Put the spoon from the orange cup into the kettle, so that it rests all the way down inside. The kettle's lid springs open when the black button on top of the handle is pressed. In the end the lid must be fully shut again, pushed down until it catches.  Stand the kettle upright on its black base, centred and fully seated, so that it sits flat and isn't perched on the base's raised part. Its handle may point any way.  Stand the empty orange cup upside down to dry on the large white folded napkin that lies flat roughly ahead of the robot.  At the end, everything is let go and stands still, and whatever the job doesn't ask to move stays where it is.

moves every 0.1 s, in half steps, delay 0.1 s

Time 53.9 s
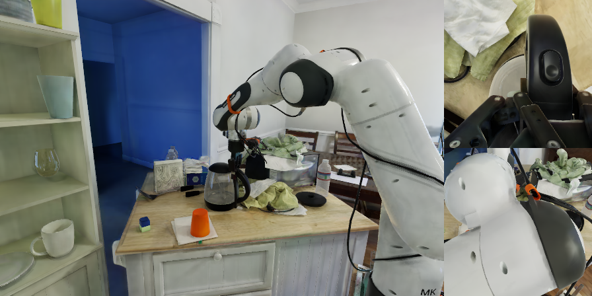C513 R515590490500600500465500406040e557487384

R538360482503502507490
R554336471501502506490
R548360470
R561370450501510506490
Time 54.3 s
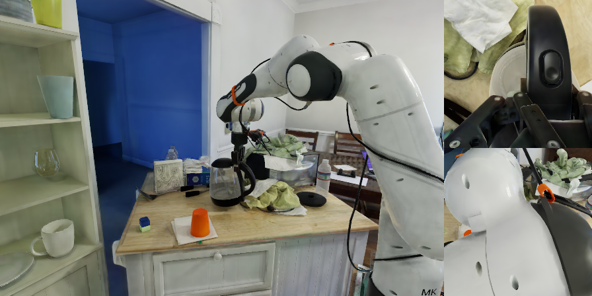C513 R518580490499600501465500406040e561484381

R577382432501516504490
R585406417500522502490
R587424407499526504490
R583436405499526506490
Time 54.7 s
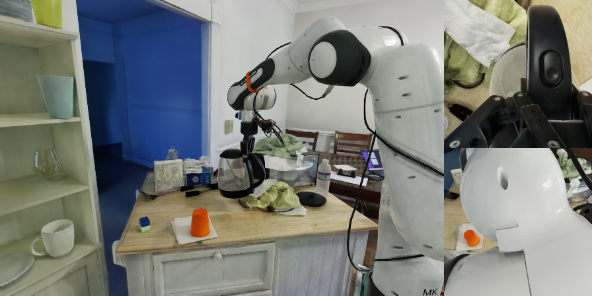C513 R530569484500600501458501409040e573476374

R562446423501520506490
R559450429503522507490
R560450435507524507490
R568450437509528506490
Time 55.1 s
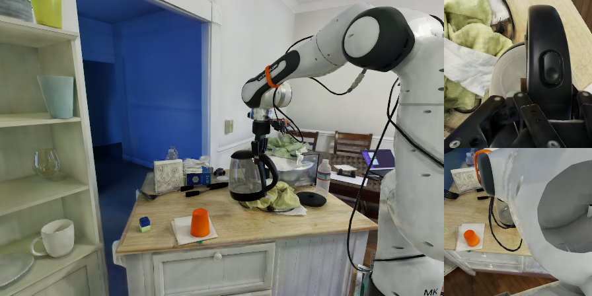C513 R540568473500600498449498414040e587471367

R554448448509522508490
R559446453509524508490
R568444457509526508490
R582444461511530506490
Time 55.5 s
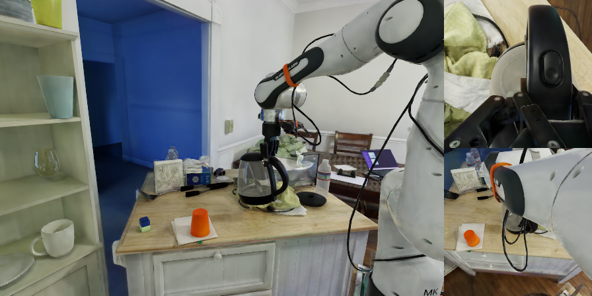C513 R549568465500600498440498420040e599469362

R568446471511524506490
R573444476511526506490e584504433
R578444483511530506490e577506432
R591444487512534502490
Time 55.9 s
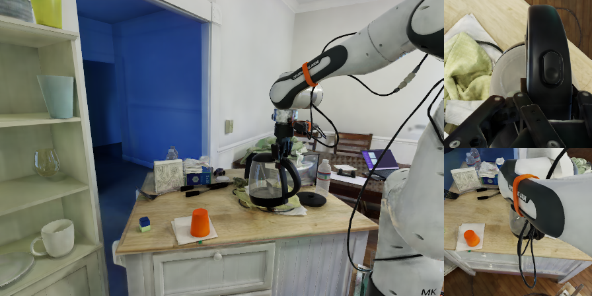C513 R559568460499600497432497426040e607469357

R576446495512528502490
R579446501512528500490
R582444508510530500490
R589444515510532500490
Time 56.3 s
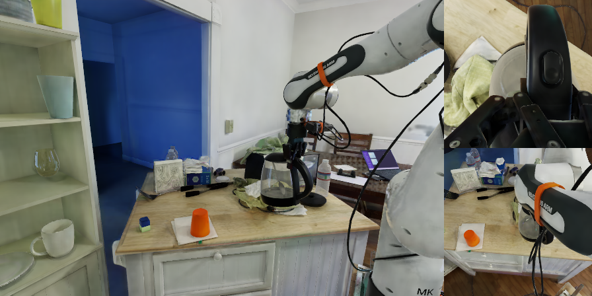C513 R571567459498600498423497437040e613469351

R579446515510528500490
R575448515508526499490
R567448513508524499490
R559448512508522499490
